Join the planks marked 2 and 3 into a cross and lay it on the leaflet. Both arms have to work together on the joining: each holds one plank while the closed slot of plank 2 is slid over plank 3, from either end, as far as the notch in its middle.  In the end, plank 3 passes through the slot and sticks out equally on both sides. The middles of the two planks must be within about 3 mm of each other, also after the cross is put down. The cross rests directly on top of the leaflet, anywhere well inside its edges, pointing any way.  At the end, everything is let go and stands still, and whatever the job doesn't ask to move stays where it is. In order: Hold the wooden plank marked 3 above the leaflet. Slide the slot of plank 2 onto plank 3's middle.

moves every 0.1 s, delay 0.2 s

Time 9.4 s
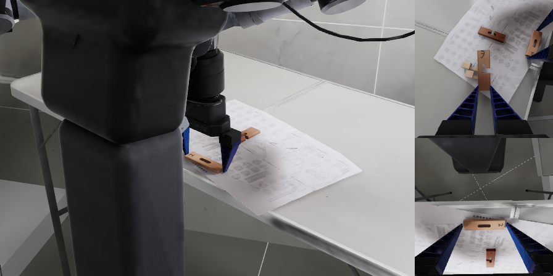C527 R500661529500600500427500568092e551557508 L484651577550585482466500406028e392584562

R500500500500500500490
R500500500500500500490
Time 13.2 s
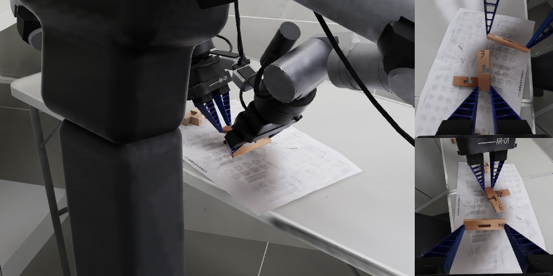C527 R522647525473572564588491547090e569565429 L512652549540585465435500424028e420594566

R520497495508508511490 L509501492500503500490
R516499495506504506490 L506501494
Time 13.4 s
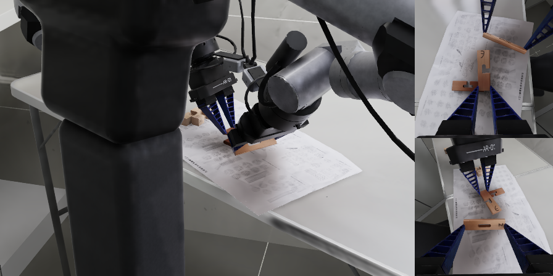C527 R524646524473566570592497538090e567564424 L514652547540585464434500425028e423595566

R512500496506497503490 L505501494500502501490
R510498497508492502490 L505501494500503501490e508498504
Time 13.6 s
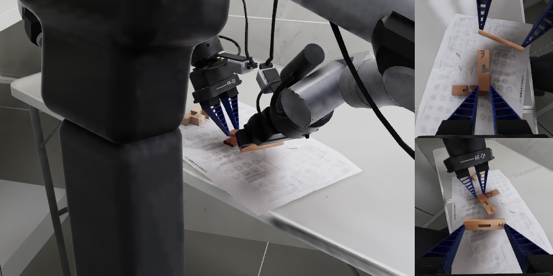C527 R528645523472561574594500535090e567561422 L515652545540584464433500426028e424595566

R514500496507492501490 L506501494
R508501497503495500490 L503501497
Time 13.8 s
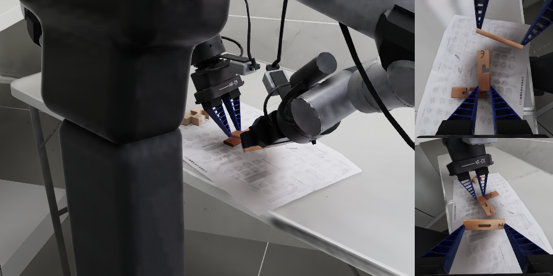C527 R530644523465554577591499542090e569558423 L516653544538585463431499428028e426595566

R507501498502496500490 L503500497500501500490
R505499499504495501490 L504500497
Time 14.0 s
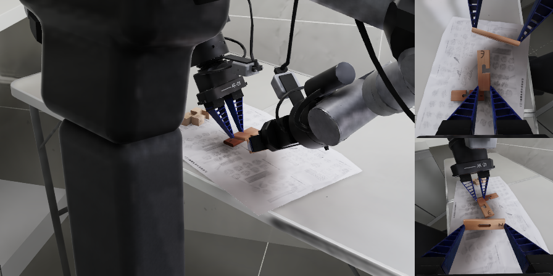C527 R531645522462552576589498545090e570556425 L517653543538585463431499428028e427595566

R507500498504495500490 L504500497500502500490
R506500498504495501490 L503501497
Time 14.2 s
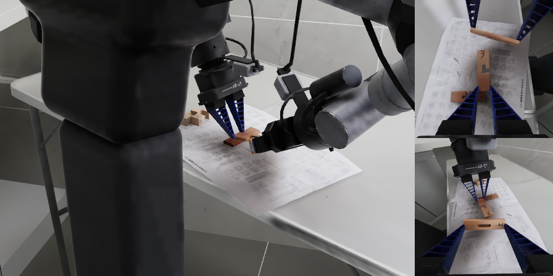C527 R532644522460550577588498547090e571555426 L517653543538585462430499428028e428595566

R506500498504495501490 L502501496
R506500498503496500490 L502501496501502500490
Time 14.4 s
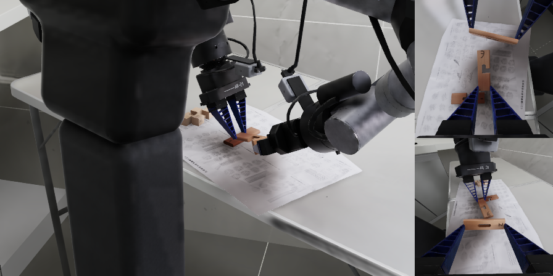C527 R533644522456547577586497551090e572555428 L518653542537585462429499429028e429595566

R503500499 L502500498
hold
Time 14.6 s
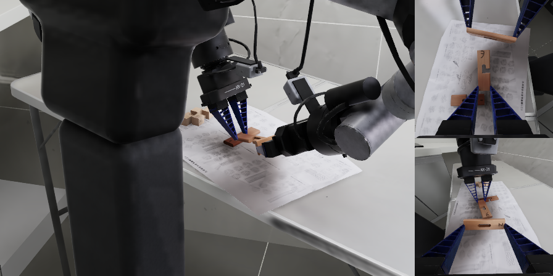C527 R534644522454545576585496553090e573555429 L519653541537585462429500430028e430595566

hold
hold
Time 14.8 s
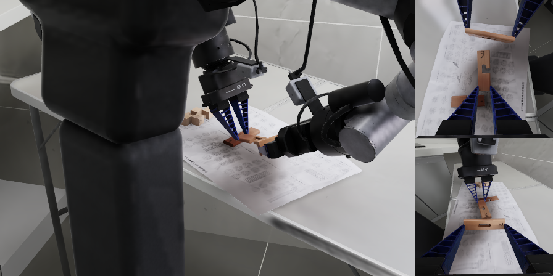C527 R534644522454545576585496553090e573554429 L519653541537585462429500430028e430595566

hold
R499502504501499500490
R498504508
R497505509
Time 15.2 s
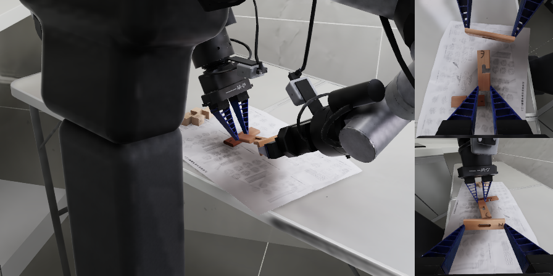C527 R534644523454545576584495554090e573556430 L519653541537585462428500430028e430595566

R496506508
R496505507
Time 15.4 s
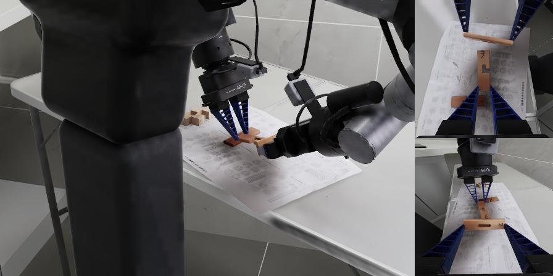C527 R533645524453545576584495554090e573557431 L519653541537585462428500430028e430595566

R498503506
R500502504
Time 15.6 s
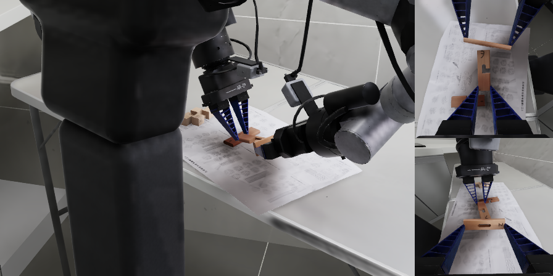C527 R532646525453545576584496554090e573558432 L519653541537585462428500430028e430595566

R501502503
R502503502
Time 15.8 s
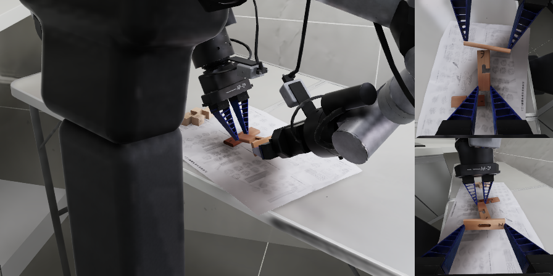C527 R532647526453545576584496554090e573559432 L519653541537585462428500430028e430595566

R503503502
R503502502502500500490
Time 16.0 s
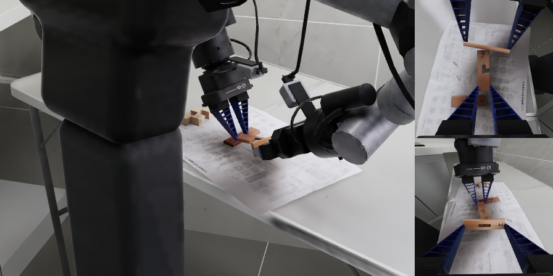C527 R532647526453545576584495554090e573559432 L519653542537585462428500430028e430595566

R503502503504499502490
R502502503505498504490
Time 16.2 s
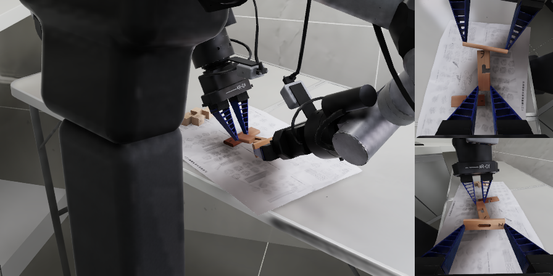C527 R533648527453544577584495554090e572560433 L519653542537585462428500430028e430595566

R502502503506496505490
R502501503508494506490
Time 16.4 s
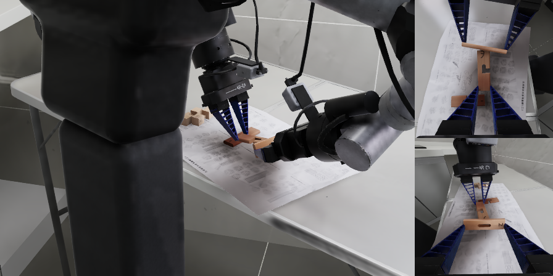C527 R533648527451539578583495555090e572562434 L519653542536585462428500430028e430595566

R502501503508493507490
R502501502506493507490
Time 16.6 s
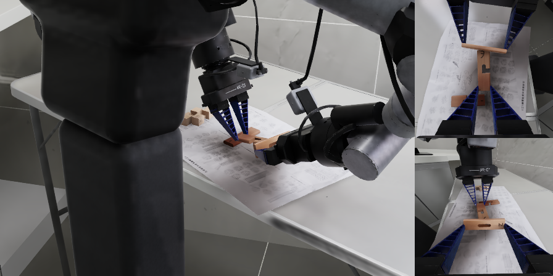C527 R533648528444531577580496560090e571566438 L519653541537585462428500430028e430595566

R501501502505493506490
R501501502503492504490
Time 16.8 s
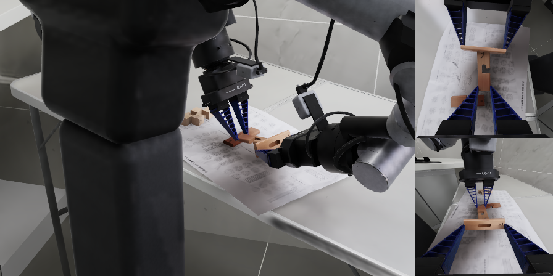C527 R532648528440525576578497563090e571568441 L519653541537585462428500430028e430595566

R501501503501492502490
R500502503500496500490
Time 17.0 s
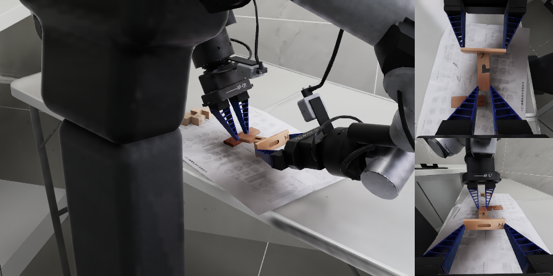C527 R532648528433521571573499569090e570571446 L519653541537585462428500430028e430595566

R498502503
R497501503
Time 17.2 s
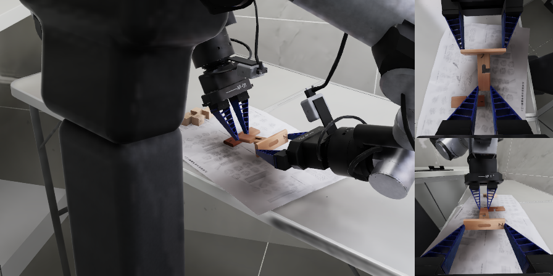C527 R532648529431521570571499570090e570572447 L519653541537585462428500430028e430595566

R497501503
R499500502
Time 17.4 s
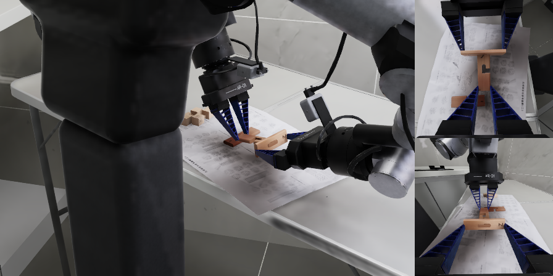C527 R531648529432521570571499570090e570572448 L519653541537585462428500430028e430595566

R500500501
hold
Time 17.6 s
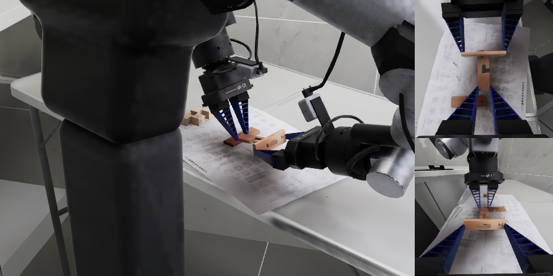C527 R531648529432521570571499570090e570572448 L519653541537585462428500430028e430595566

hold
R498501503 L500501500
R495502506
R493504507 L500502500
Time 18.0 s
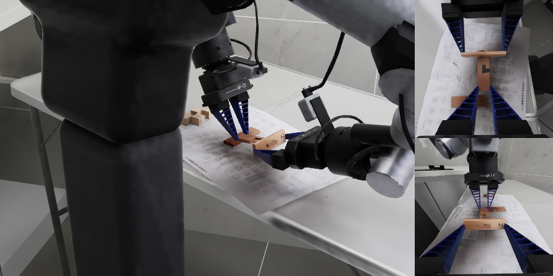C527 R531648530432521570571499570090e570572448 L519653541537585462428500430028e430595566

R492505508 L500503500
R493507508 L500505500
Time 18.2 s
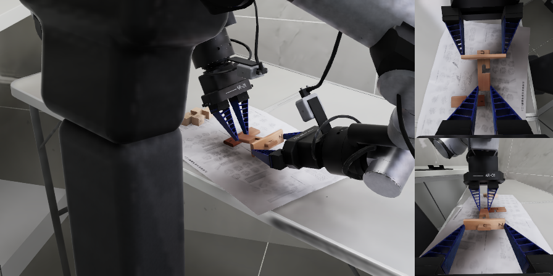C527 R529649532432521570571499570090e569573449 L519653541537585462428500430028e430595566

R493507507 L500505500
R494508506 L500507500
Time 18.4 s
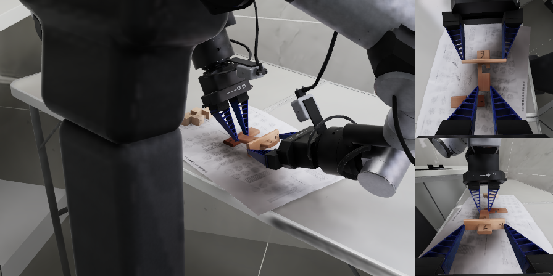C527 R527651533432521570571499570090e568575450 L519654541537585462428500430028e430595566

R495509505 L500507500
R498506503 L500505500
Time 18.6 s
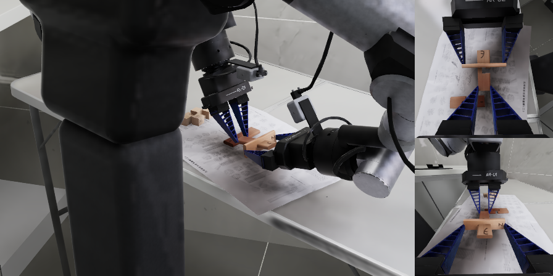C527 R526652534432521570571499570090e568576451 L519655541537585462428500430028e430595566

R499505502 L500505500
R499506501 L501506500e499497504
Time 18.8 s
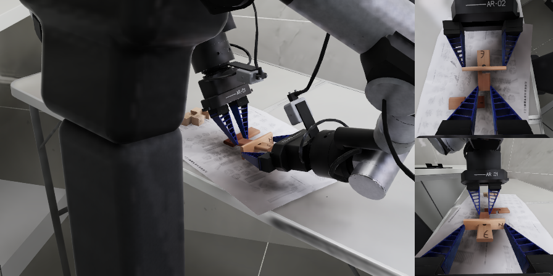C527 R525653535432521570571499570090e567577453 L519656542537585462428500430028e430596565

R498506501 L500505499e499497505
R499505501 L499504501
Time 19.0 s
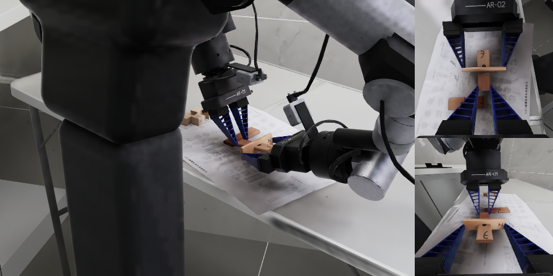C527 R525654535432521570571499570090e566578453 L519657541537585462428500430028e430595566

R499505500 L500505501
R500505500 L500505501
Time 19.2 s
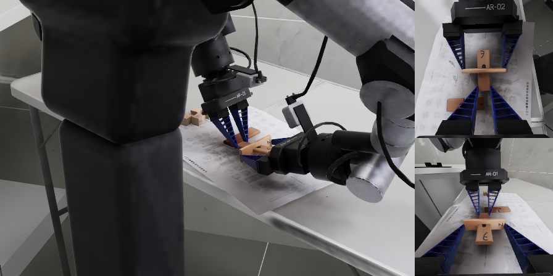C527 R525655536432521570571499570090e565579454 L519658541537585462428500430028e429595566

R500505499 L500505500
R500505499 L500505499
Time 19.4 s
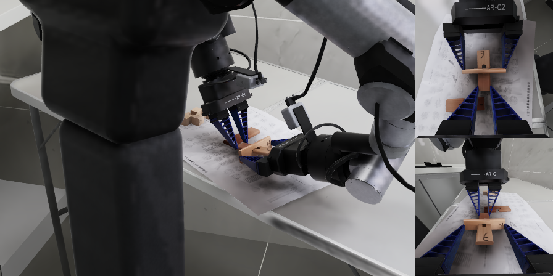C527 R525656536432521570571499570090e565580454 L519659542537585462428500430028e429595566

R500503499 L500503499
Le500498504
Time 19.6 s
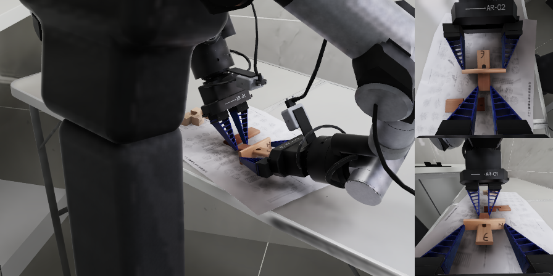C527 R525657536432521570572499570090e564580455 L519660541537585462428500430028e429595566

Le500498504
hold
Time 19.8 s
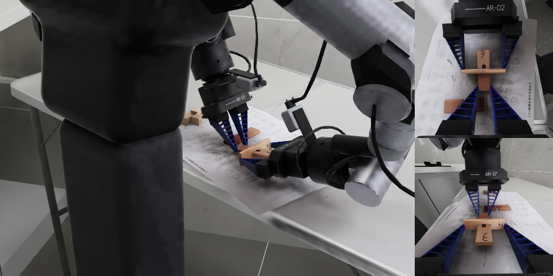C527 R525657536432521570572499570090e564580455 L519660541537585462428500430028e429595567

hold
hold
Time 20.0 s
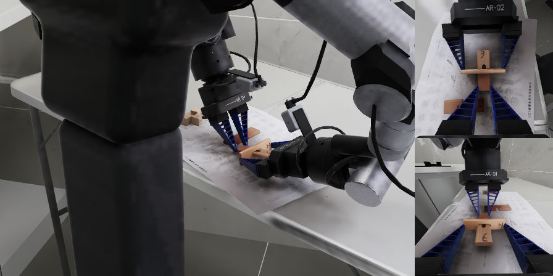C527 R525657536432521570572499570090e564580455 L519660541537585462428500430028e429595567

R499501498
R499500497
R499500498
hold
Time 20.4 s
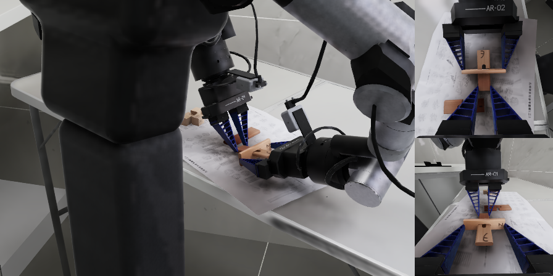C527 R525657536432521570571499570090e564580455 L519660541537585462428500430028e429595567

hold
hold
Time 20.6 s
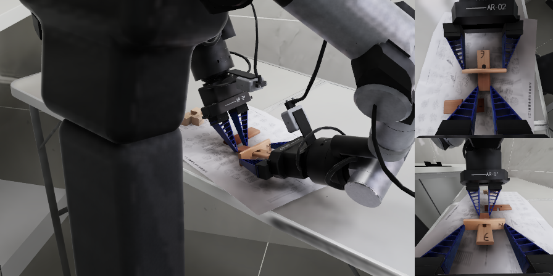C527 R525657535432521570571499570090e564580454 L519660541537585462428500430028e429595567

R499500499501500500515 L500500501500500500519
R500500499501500500515 L500500501500500500519
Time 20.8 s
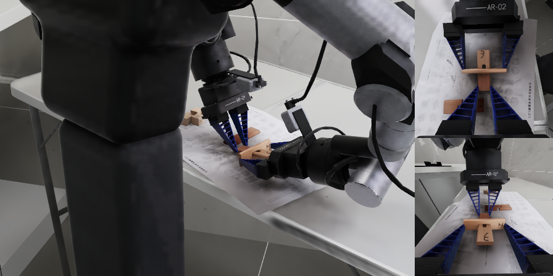C527 R525657535432521570571499570090e564580454 L519660541537585462428500430028e429595567

R500500500500500500511 L500500500500500500513
R501499502
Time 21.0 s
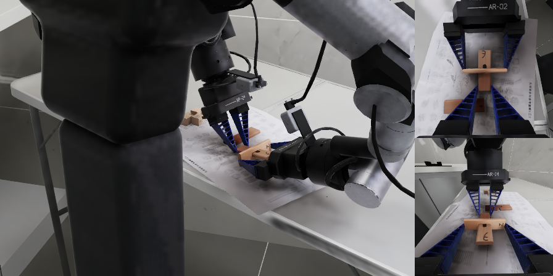C527 R524657535432521570571498570102e564580454 L519660542537585462428500430045e429595567

hold
hold
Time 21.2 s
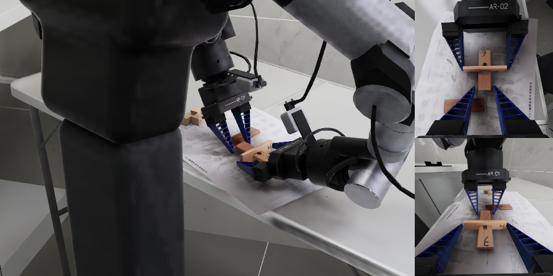C527 R524657535432521570571498570103e564580454 L519660542537585462428500430046e429595567

hold
R507494493 L497490503
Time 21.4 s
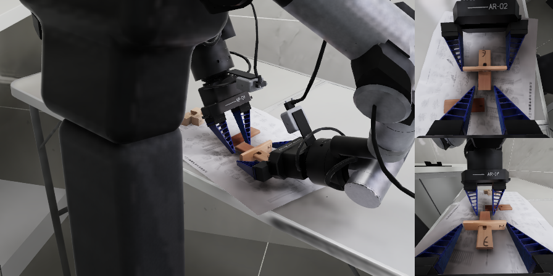C527 R525657535432521570571498570103e565580454 L518659542537585462428500430046e429594567

R514488486 L494479506
R517483483 L493474509
R514480485 L493474508
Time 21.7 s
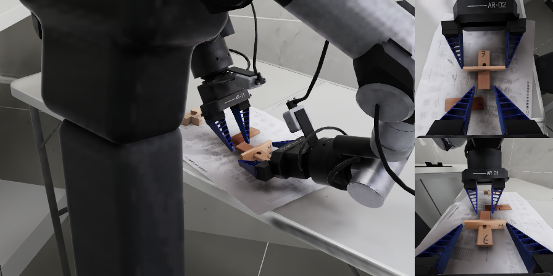C527 R528655532432521570572498570103e566578452 L517656543536585462428499430046e428593569

R513479486 L493474508
R513478486 L493474509
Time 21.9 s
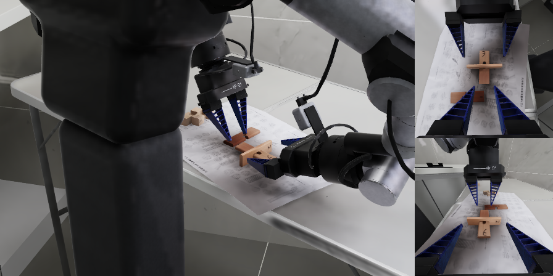C527 R531651529432521570572498570103e568574449 L516651544537585462428499430046e427592571

R507487491 L496485506
R501496497 L499495503
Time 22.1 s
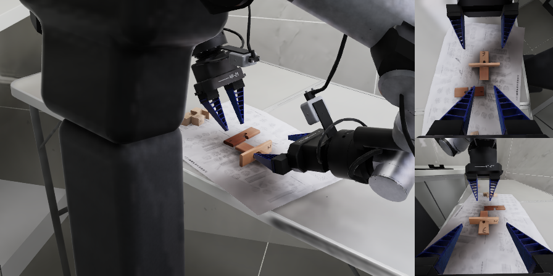C527 R534647526432521570572498570103e570571446 L514645545537585462428499430046e426591572

R497500500
R498500500
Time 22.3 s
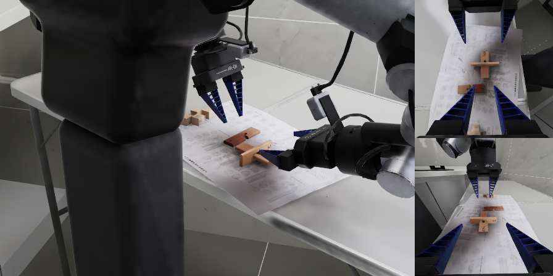C527 R534646526432521570572498570103e571569445 L514644546537585462428500430046e426590573

hold
hold
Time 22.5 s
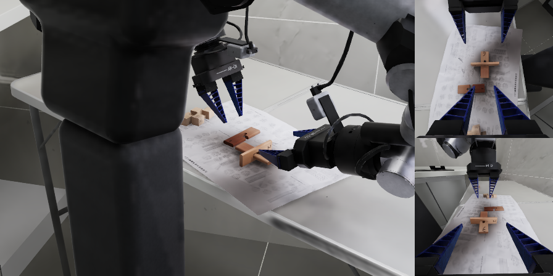C527 R534646526432521570571498570103e571569445 L514644546537585462428500430046e426590573

hold
hold
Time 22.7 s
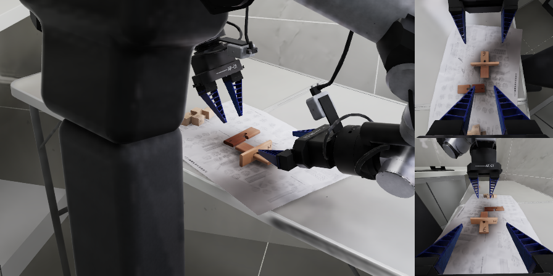C527 R534646526432521570571498570103e571569445 L514644546537585462428500430046e426590573

hold
hold
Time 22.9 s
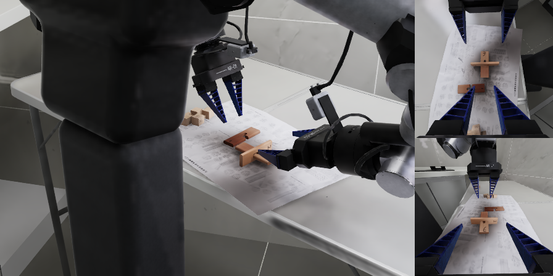C527 R534646526432521570571498570103e571569445 L514644546537585462428500430046e426590573

hold
hold
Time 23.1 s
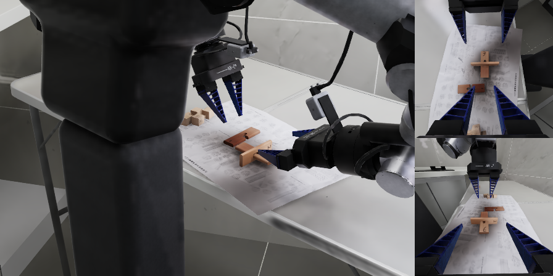C527 R534646526432521570571498570103e571569445 L514644546537585462428500430046e426590573

hold
hold
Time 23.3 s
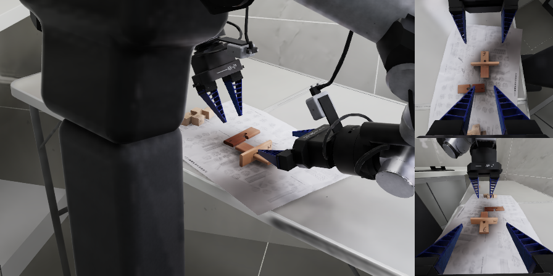C527 R534646526432521570571498570103e571569445 L514644546537585462428500430046e426590573

hold
hold
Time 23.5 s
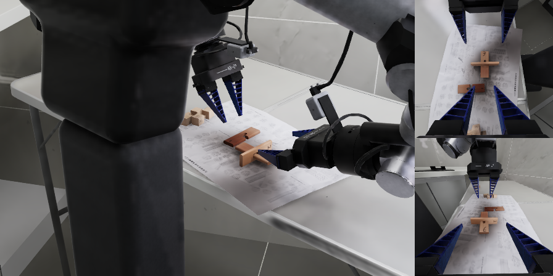C527 R534646526432521570571498570103e571569445 L514644546537585462428500430046e426590573

done
